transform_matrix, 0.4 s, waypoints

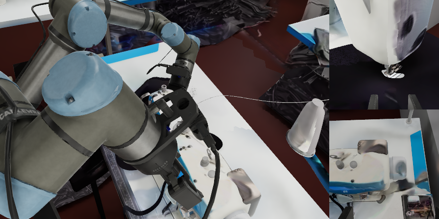R 382 -358 424, 49 -1 -87, -2 -100 0, 88. L 574 133 42, -60 -63 -50, -73 68 3, 37. Camera 213 -643 921, 29 65 -70, 91 -40 0
right matrix: 0.873 -0.021 0.488 0.382 -0.019 -1.000 -0.009 -0.358 0.488 -0.002 -0.873 0.424; gripper: 0.088
left matrix: -0.320 -0.731 -0.603 0.574 -0.380 0.682 -0.625 0.133 0.868 0.029 -0.496 0.042; gripper: 0.037

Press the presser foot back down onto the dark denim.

left matrix: -0.234 -0.649 -0.724 0.533 -0.208 0.761 -0.615 0.085 0.950 0.007 -0.313 0.035; gripper: 0.028
